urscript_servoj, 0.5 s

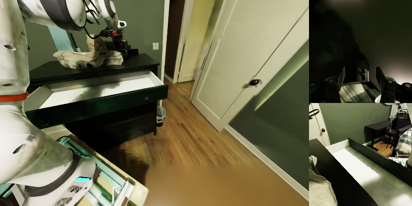R joints 1 31 29 -70 -22 107 36, 704 252 460, 20 -2 -98, -9 -100 0, 61. Camera 72 -355 610, 68 35 -64, 45 -89 -1
servoj([0.0217, 0.5426, 0.5078, -1.2248, -0.3919, 1.8600, 0.6205])
rq_move(76)

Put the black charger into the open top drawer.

servoj([0.0171, 0.5427, 0.4985, -1.2756, -0.3944, 1.9130, 0.6360])
rq_move(79)
